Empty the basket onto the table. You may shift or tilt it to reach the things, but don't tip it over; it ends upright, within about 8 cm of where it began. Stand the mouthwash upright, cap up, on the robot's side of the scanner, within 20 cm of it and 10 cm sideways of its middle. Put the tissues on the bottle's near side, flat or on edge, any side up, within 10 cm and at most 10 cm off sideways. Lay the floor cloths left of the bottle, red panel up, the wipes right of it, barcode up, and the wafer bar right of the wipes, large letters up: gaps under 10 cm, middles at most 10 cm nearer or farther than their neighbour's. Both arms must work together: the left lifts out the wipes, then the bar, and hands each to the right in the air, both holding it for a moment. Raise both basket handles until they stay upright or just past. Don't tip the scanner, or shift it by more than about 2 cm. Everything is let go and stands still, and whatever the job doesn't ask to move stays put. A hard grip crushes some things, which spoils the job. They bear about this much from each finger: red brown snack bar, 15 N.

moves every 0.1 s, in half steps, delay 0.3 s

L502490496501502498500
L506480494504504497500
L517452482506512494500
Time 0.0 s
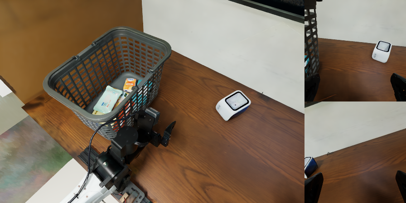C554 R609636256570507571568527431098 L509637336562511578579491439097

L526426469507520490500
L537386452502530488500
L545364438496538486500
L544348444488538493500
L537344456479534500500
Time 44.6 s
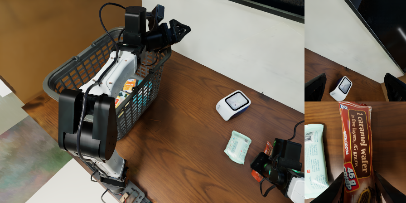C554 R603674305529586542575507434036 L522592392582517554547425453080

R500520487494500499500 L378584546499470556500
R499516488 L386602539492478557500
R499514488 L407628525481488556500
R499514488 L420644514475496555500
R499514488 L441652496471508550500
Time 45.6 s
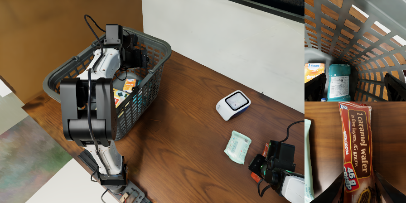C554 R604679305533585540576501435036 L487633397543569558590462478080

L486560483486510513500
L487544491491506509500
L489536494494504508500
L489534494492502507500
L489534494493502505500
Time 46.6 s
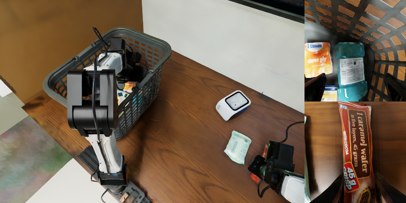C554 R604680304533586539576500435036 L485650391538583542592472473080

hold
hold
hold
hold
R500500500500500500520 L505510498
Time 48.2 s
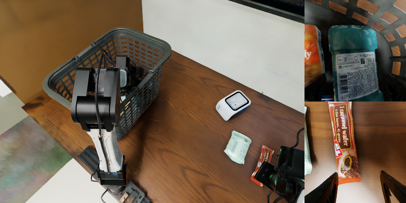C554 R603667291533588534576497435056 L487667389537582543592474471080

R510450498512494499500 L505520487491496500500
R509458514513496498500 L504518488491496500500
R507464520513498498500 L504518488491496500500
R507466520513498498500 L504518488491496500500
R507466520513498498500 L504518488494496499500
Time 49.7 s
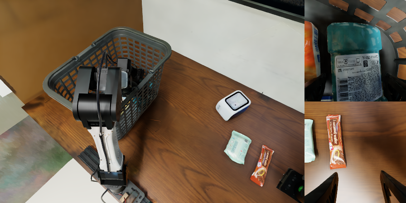C554 R608652283533586539577500436056 L487670389536582544592474472080

L503510490
L503508490
L505508491
L505508491496500500477
L503508490496500500477
L499506493498500499488
L497504496497500501490
L496506495497500501490
L495504497499500502490
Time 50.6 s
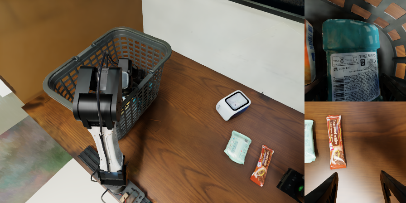C554 R608651283533586539577500436056 L488670388537583542592472473067

L496504498
L497504496
L496506495
L496506495
L496506495
L496504495
L495506497
L496504495
L495504497
L496506495
L496504495
L496504495
L496504495
L495504497
L496504495
L495506497
L496506495
L495498497
L494492499
L489472503
L487454507
L482420517507500504490
L477386531516500504490
L468340547531500510490
L461298563547500514490
L458258578565502519490
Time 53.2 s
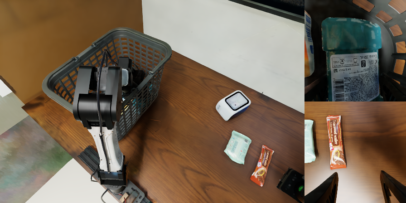C554 R608651283533586539577500436056 L488670384537587533592470476067

L456234586575504525490
L465222574580510529490
L473222558581514532490
L491226538580520536490
L506226523580524541490
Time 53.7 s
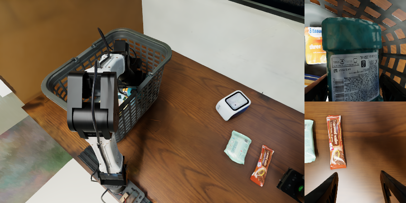C554 R608651283533586539577500436056 L483653385529589535595478478067

L533230506579534547490
L546234491577540551490
L566258474573550559490
L580280461570556565490
L593322450562564574490
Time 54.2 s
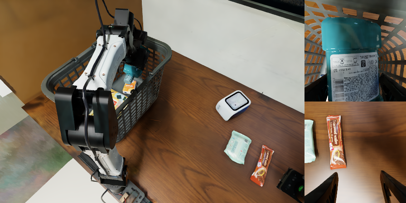C554 R608651283533586539577500436056 L485618389515581556592509462067

L597352446558570579490
L592386447550572584490
L593412450546572584490
L596450456538574586490
L588470463537570588490
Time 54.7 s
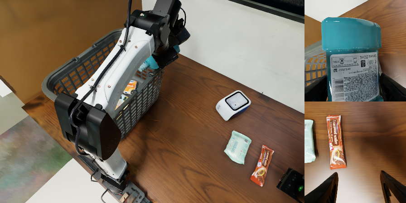C554 R608651283533586539577500436056 L509602378509576564553551432067

L576484464536568590490
L571498461534566589490
L566514458533566590490
L564522457531566589490
L562526456533566586490
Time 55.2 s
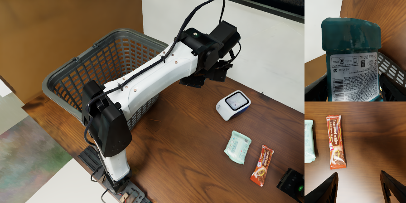C554 R608651283533586539577500436056 L533611364501575566475564428067

L565528455533566582490
L558536456535562575490
L556544460535558571490
L543548471533548556490
L537550481530540546490
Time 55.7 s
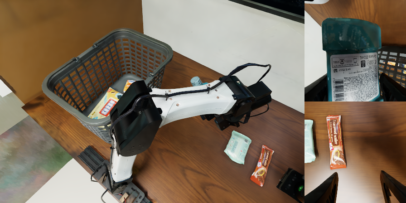C554 R608651283533586539577500436056 L547633348490568573414531459067

L527534496526528528490
L521522507524518515490
L519494515520510504490
L522476519518506496490
L525456520516504491490
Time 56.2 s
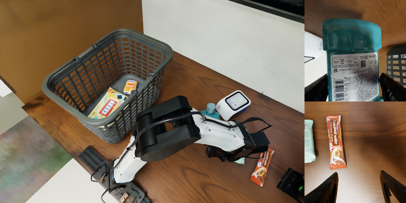C554 R608651283533586539577500436056 L553657338490558581401498489067

L528446520517504489490
L526446519515504490490
L526446519515504490490
L526446519515504490490
L526446519513502489490
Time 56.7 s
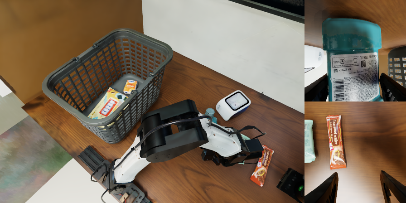C554 R608651283533586539577500436056 L552662338489556582401493492067

L521450516512502491490
L520452513510500490490
L521458511507500488490
L517464507504500488490
L510476503503500490490
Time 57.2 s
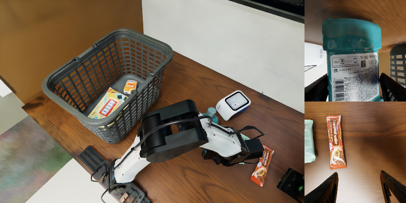C554 R608651283533586539577500436056 L553661339490553584400493493067

L504486502501500494490
L502496501
hold
hold
hold
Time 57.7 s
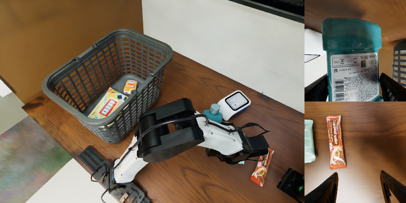C554 R608651283533586539577500436056 L555656340494551586400498494067

L500508500
L500514500503498499490
L497528501506498501490
L494542499510498503490
L488552498508498506490
L477566497506498514490
L476566494502498517490
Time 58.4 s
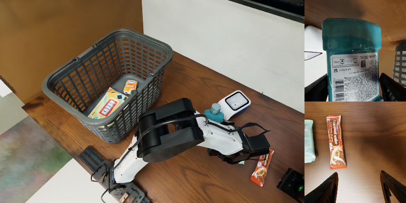C554 R608651283533586539577500436056 L557655341496549587400503494067

L478560495500500516490
L480550494500500513490
L479546493500500513490
L479544493499498515490
L479544493499498515490
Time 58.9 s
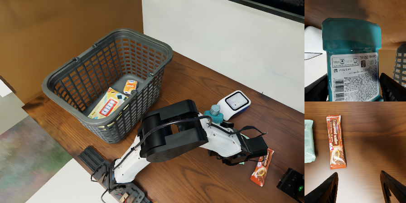C554 R608651283533586539577500436056 L558658341496547588400505493067

L480544494500500513490
L483536493501500512490
L488522493500500509490
L497510496
L498508499
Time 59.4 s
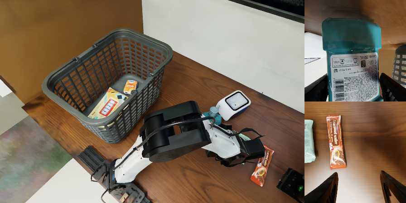C554 R608651283533586539577500436056 L556661341494546588400501493067

L498508499
L498508499
L498508499
L498508499
L498508499
L498508499
L498508499
L499506497
L499508497
L499506497497500501526
L499506497497500501526
L501504498498500499517
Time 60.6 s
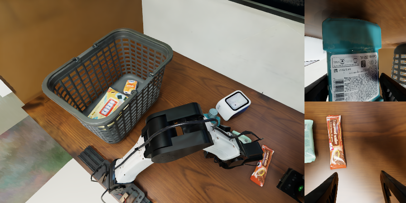C554 R608651283533586539577500436056 L555662341493545589400499493067

L503496499
L502494501
L502494501
L502494501
L502494501
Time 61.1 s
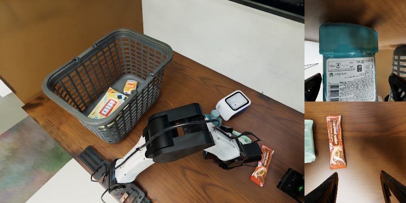C554 R608651283533586539577500436056 L555664340492546588400498493092

L503492495
L501490489
L504480475
L512468461
L524440447501500485500
L532420440501496473500
L536390446500488453500
L538364455498480431500
L525344484496464410500
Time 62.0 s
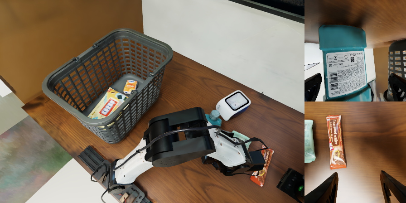C554 R608651283533586539577500436056 L553661333490546588401490494092

L510336507491452398500
L486352538486440390500
L466368563483430389500
L443388581483424393500
L434402585483422396500
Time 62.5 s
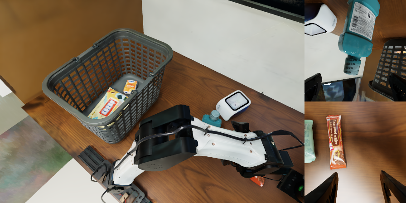C554 R608651283533586539577500436056 L556637328493551586406526478092

L429414587485420397500
L424420586488420396500
L422422585491420395500
L421422584495422395500
L422420585503424393500
